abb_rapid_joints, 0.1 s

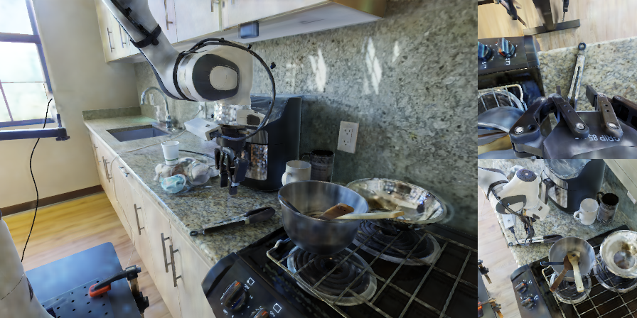R joints 5 1 0 -138 -1 134 13, 462 47 146, -9 0 -100, 16 99 -1, 50. Camera 134 -414 420, 59 74 -33, 78 -62 -1
MoveAbsJ [4.7,0.6,0.4,-138.2,-0.5,134.1,13.4], vmax, fine, tool0;
g_MoveTo 49.8;

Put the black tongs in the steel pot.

MoveAbsJ [5.7,3.8,1.4,-141.1,1.8,140.3,17.9], vmax, fine, tool0;
